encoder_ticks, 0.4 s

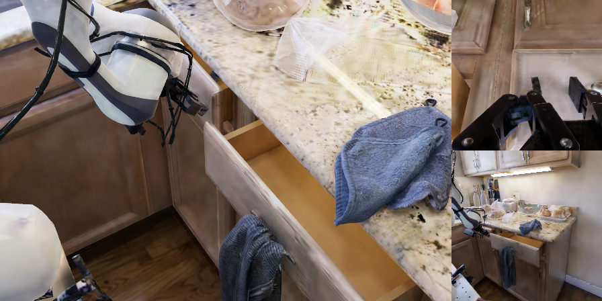R joints 75 40 -34 -118 -73 175 119, 478 426 -115, 59 4 -81, -8 100 -1, 36. Camera 114 -431 755, 30 60 -74, 89 -45 0
2901,2500,1656,705,1221,4036,3404,36

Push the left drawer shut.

2833,2521,1702,747,1261,4050,3327,36
